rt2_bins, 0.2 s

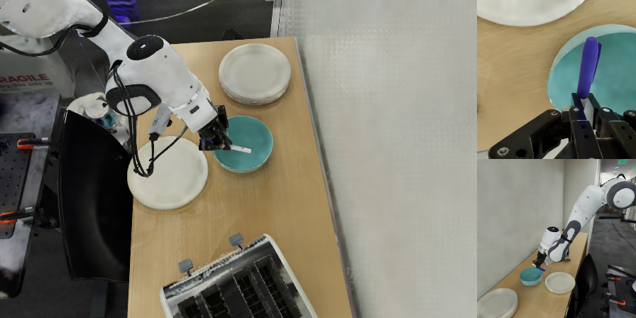R 694 29 121, 40 -12 -91, 33 94 2, 12. Camera 701 -424 926, 3 45 -89, 100 -6 0

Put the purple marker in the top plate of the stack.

0 141 167 132 128 127 149 255
